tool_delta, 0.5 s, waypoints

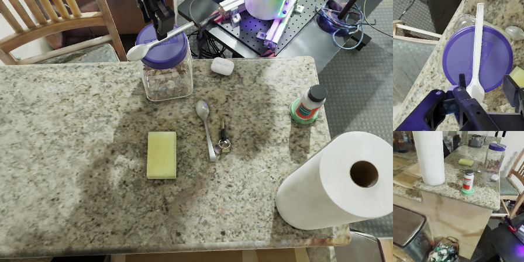R -87 503 424, 1 100 0, 55 0 -84, 49. Camera 733, 0 93 36, 100 0 0

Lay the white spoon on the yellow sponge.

R503497557500500501499
